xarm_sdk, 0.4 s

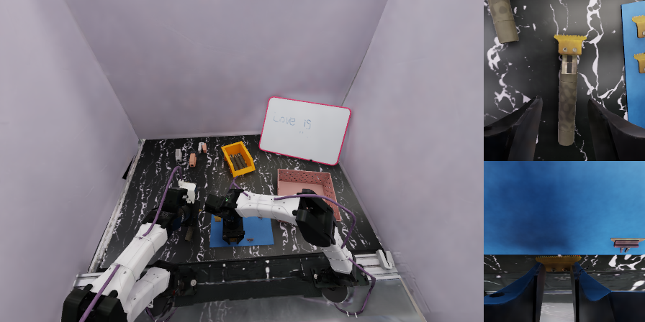R 137 79 33, 0 -1 -100, 3 -100 1, 25. L 222 256 67, 58 -8 -81, -15 -99 -1, 46. Camera -124 68 826, 64 -4 -76, -5 -100 1
right.set_servo_cartesian([137.3, 79.1, 33.4, 179.7, 0.0, 1.5])
right.set_gripper_position(247)
left.set_servo_cartesian([222.3, 256.1, 67.1, -179.1, -35.5, -9.3])
left.set_gripper_position(448)

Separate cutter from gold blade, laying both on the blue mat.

right.set_servo_cartesian([138.8, 81.3, 16.4, 179.4, -0.1, 0.4])
right.set_gripper_position(0)
left.set_servo_cartesian([222.9, 255.6, 68.2, -179.2, -35.9, -9.4])
left.set_gripper_position(449)
